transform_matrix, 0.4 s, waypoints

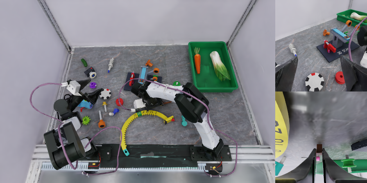R 277 -69 17, 10 -27 -96, 97 25 3, 10. L 298 277 206, 76 -63 15, -64 -77 0, 81. Camera -149 24 948, 48 4 -88, 1 -100 -4
right matrix: -0.234 0.967 0.103 0.277 0.930 0.254 -0.266 -0.069 -0.283 0.033 -0.959 0.017; gripper: 0.010
left matrix: -0.114 -0.638 0.762 0.298 0.092 -0.770 -0.631 0.277 0.989 -0.002 0.146 0.206; gripper: 0.081

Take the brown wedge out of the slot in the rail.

right matrix: -0.241 0.968 0.072 0.272 0.928 0.251 -0.275 -0.073 -0.284 0.001 -0.959 0.016; gripper: 0.004
left matrix: -0.115 -0.628 0.770 0.297 0.094 -0.778 -0.621 0.277 0.989 0.000 0.149 0.207
